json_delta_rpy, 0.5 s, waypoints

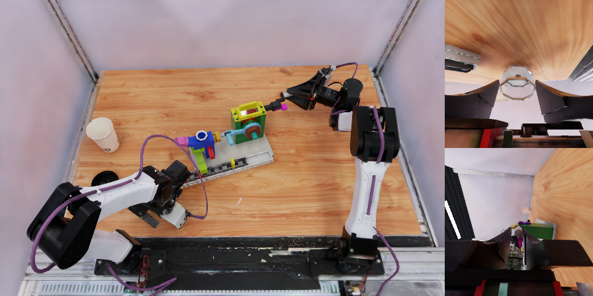R 512 -185 149, 44 90 4, 6 1 -100, 25. L 197 287 43, 22 35 -91, -86 51 -1, 85. Camera -179 3 955, 51 4 -86, 1 -100 -4

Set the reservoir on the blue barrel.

{"right": {"position": {"x": 0.1, "y": 0.1, "z": -0.2}, "grip": 0.28}, "left": {"position": {"x": 0.1, "y": 3.0, "z": -2.4}, "rotation": {"roll": 0.4, "pitch": 0.6, "yaw": 0.5}, "grip": 1.00}}
